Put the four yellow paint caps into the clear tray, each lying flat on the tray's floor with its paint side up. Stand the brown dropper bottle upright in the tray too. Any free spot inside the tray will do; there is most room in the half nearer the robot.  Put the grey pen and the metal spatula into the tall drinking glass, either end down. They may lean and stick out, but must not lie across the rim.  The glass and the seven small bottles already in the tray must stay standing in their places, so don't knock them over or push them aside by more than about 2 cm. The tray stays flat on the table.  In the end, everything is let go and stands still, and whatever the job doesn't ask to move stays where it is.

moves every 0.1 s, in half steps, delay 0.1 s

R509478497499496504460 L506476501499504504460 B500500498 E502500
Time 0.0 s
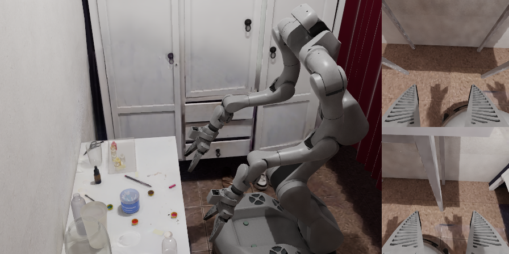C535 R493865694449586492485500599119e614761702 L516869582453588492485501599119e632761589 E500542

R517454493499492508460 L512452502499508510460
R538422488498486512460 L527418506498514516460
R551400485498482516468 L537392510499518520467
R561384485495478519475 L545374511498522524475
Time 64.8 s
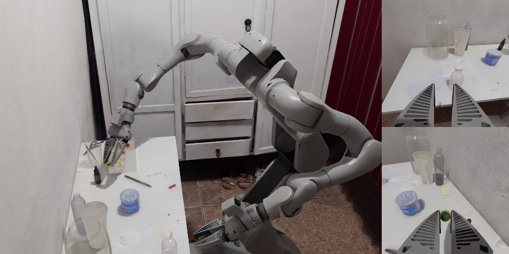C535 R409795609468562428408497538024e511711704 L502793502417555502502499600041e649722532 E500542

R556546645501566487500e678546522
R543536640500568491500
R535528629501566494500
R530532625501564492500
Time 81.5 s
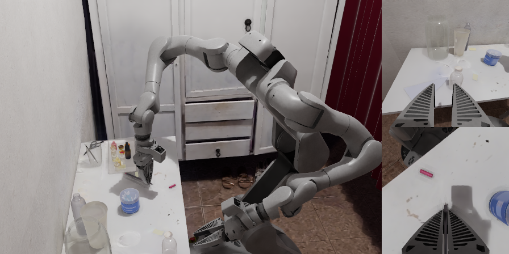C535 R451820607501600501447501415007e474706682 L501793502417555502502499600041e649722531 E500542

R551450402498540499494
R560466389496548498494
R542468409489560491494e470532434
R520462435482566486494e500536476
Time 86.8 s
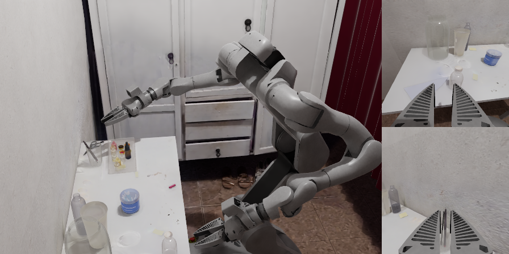C535 R400777661424520438437500578022e545742690 L502793502417555502502499600041e649722531 E500542

R523492517
R510500507
R503500503
hold
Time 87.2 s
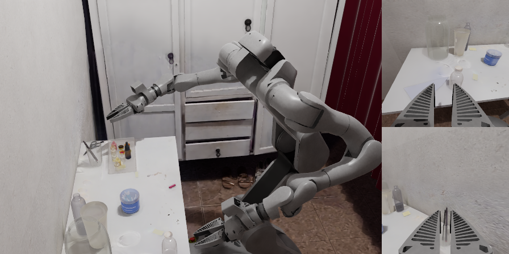C535 R404775663424521438437500577022e550739692 L502793502417555502502499600042e649722531 E500542

R500500504
hold
hold
hold
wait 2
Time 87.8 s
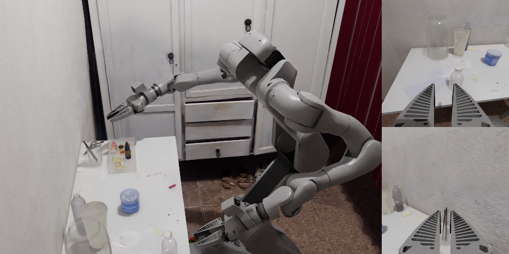C535 R404775663424521438437501578022e550739692 L502793502417555502502499600042e649722531 E500542

hold
hold
hold
hold
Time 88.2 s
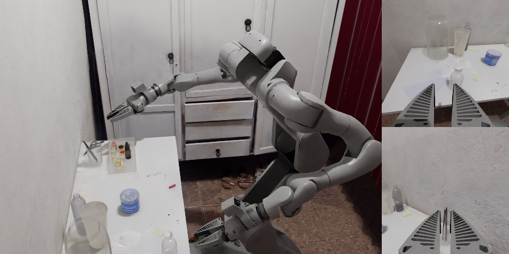C535 R404775663424521438437501578022e550739692 L502793502417555502502499600042e649722531 E500542

hold
hold
hold
hold
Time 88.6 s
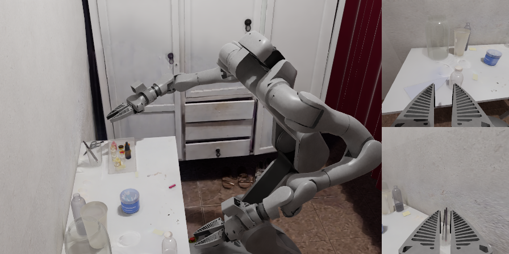C535 R404775663424521438437501578022e550739692 L502793502417555502502499600042e649722531 E500542

hold
hold
hold
hold
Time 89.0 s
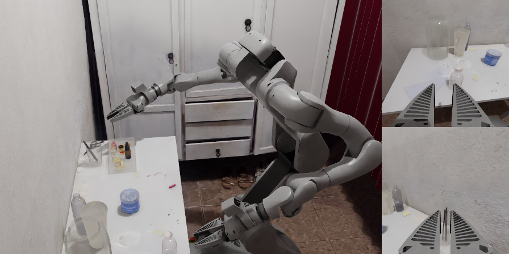C535 R404775663424521438437501578022e550739692 L502793502417555502502499600042e649722531 E500542

done
